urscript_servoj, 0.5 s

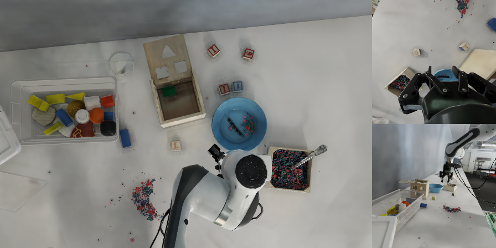R joints -8 -1 -21 -126 4 125 19, 465 -241 141, 2 6 -100, 76 65 6, 68. Camera 513 -136 1301, 7 0 -100, -9 -100 0
servoj([-0.1357, -0.0192, -0.3712, -2.2058, 0.0763, 2.1808, 0.3326])
rq_move(59)

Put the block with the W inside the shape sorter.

servoj([-0.1811, -0.1097, -0.4157, -2.4182, -0.0231, 2.3277, 0.1865])
rq_move(78)
